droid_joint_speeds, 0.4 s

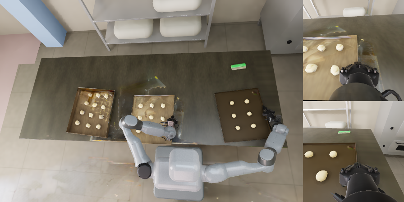R joints 37 12 -111 46 98 3 -40, 572 -730 10, 81 9 -58, 13 -99 2, 3. L joints 138 65 -80 -121 -133 -23 -66, 476 48 10, 70 -4 -71, -5 -100 0, 3. Camera 5 -21 1725, 33 15 -93, 5 -99 -14

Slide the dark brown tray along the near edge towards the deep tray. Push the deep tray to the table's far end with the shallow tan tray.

[0.32, -0.26, 0.05, 0.63, -0.35, -0.18, 0.43, 1.00, -0.11, -0.37, 0.22, -0.02, 0.14, 0.16, 0.26, 1.00]
